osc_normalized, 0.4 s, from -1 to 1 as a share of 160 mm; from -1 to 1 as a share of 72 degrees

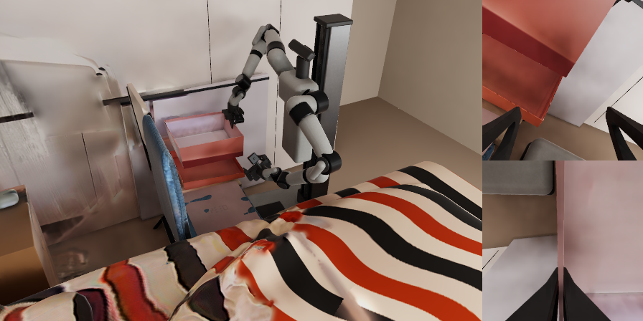R 222 -270 213, 4 0 -100, 100 2 4, 3. L 205 -39 128, 19 -98 -12, -87 -22 44, 89. Camera 832 1563 1320, -28 -78 -56, -94 34 0

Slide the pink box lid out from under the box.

[0.000, 0.000, 0.000, 0.000, 0.000, 0.000, 1.00, -0.114, -0.075, -0.281, -0.213, 0.324, 0.237, -1.00]
